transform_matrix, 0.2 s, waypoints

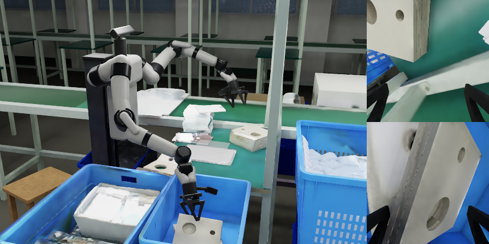R 520 -429 -53, 31 -39 -87, 53 -69 50, 89. L 497 388 169, 36 -21 -91, -80 44 -42, 88. Camera 934 -1643 812, -33 88 -34, 94 35 0
right matrix: 0.790 0.530 0.307 0.520 0.613 -0.686 -0.393 -0.429 0.002 0.499 -0.867 -0.053; gripper: 0.089
left matrix: -0.486 -0.796 0.361 0.497 -0.874 0.441 -0.205 0.388 0.005 -0.415 -0.910 0.169; gripper: 0.088

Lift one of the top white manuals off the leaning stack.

right matrix: 0.790 0.557 0.256 0.511 0.613 -0.719 -0.329 -0.414 0.001 0.417 -0.909 -0.060; gripper: 0.090
left matrix: -0.487 -0.799 0.354 0.486 -0.874 0.442 -0.203 0.384 0.006 -0.408 -0.913 0.144; gripper: 0.090
